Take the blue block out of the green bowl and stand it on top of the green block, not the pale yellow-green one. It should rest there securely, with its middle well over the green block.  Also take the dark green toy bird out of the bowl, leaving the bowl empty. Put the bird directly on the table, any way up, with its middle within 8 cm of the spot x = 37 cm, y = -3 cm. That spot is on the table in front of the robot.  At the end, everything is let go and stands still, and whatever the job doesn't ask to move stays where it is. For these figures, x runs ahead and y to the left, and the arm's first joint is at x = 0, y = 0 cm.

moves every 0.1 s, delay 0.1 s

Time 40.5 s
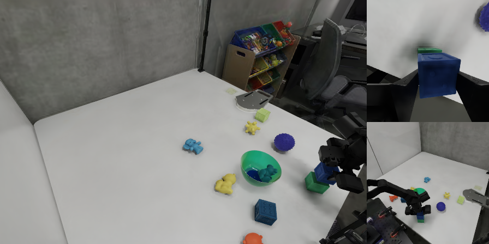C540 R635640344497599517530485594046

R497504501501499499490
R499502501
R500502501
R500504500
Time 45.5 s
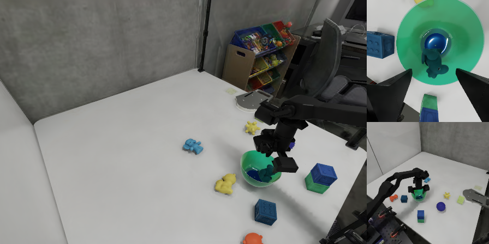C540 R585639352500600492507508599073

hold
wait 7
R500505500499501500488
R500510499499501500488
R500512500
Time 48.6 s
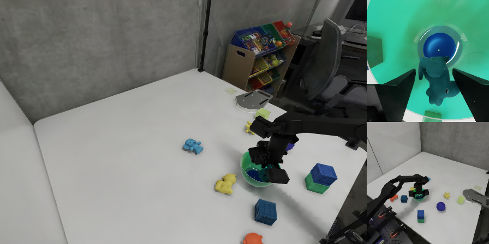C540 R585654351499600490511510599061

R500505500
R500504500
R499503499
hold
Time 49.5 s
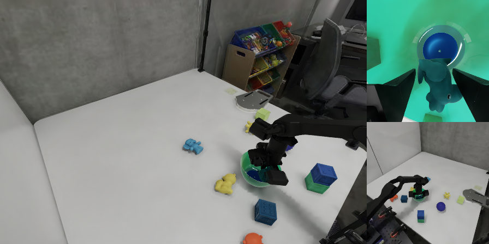C540 R585656351499600490511510599055

R501500500500500500483
R499499500500500500491
R499499501500500500491
R499499501500500500491
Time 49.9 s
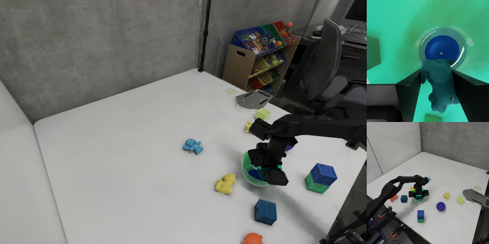C540 R585656351499600491511509599040

hold
hold
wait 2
R501488500501501500490
R503461498500503500490
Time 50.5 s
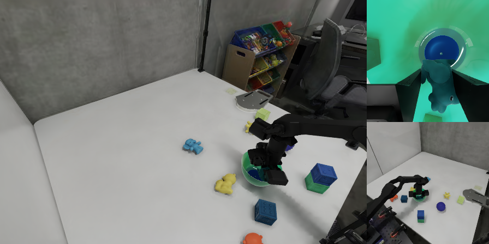C540 R585655351499600490511510599039

R506430495500506500490
R510413490500508500490
R512418487501508500490
R510444488500506500490
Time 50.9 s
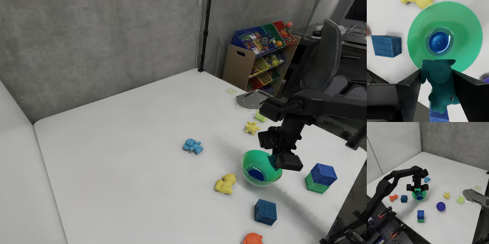C540 R587629348499600491519509598039

R505477494
R501496499
hold
hold
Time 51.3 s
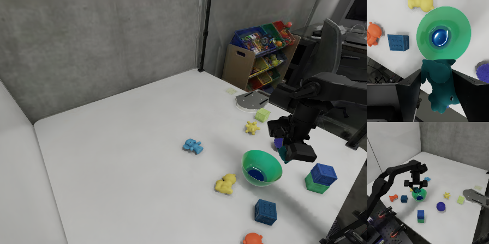C540 R589619346499600491523509597039

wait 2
R500501500
R499502500501502501490
R498505501502504503490
R498506503503506504490
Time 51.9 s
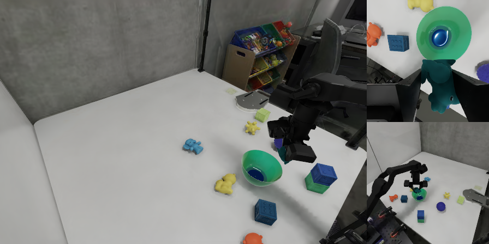C540 R589619346498600491524509597039

R497507504503508506490
R497509503503509507490
R496509502504510508490
R497511501504511509490
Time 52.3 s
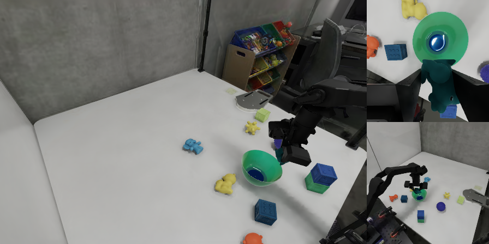C540 R588623347489599497534507594039

R498511500504512510490
R499511497504513511490
R500510496504513512490
R501509493504513512490
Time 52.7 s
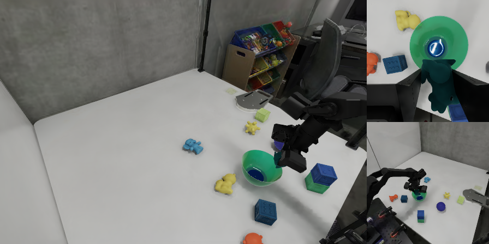C540 R587627346476597506549507587039

R503508491504513512490
R504507488503512512490
R506507487502511513490
R506506485502510513490
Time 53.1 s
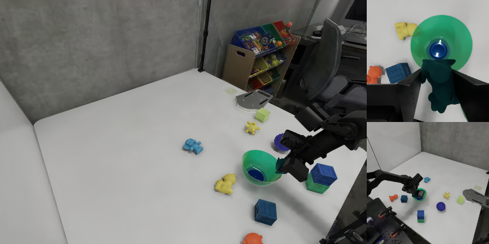C540 R588631342462591516562512577039

R507504484502510512490
R508503483501509511490
R508502483501508510490
R506501484501507509490
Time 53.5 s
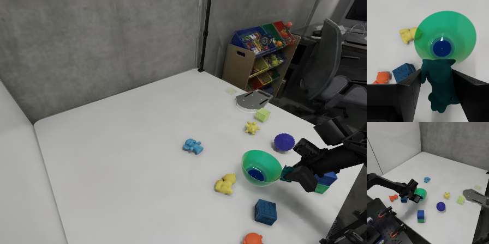C540 R591632336451584524569521569039

R505499486501505508490
R506500488500504507490
R504500491500503505490
R503500495500502503490
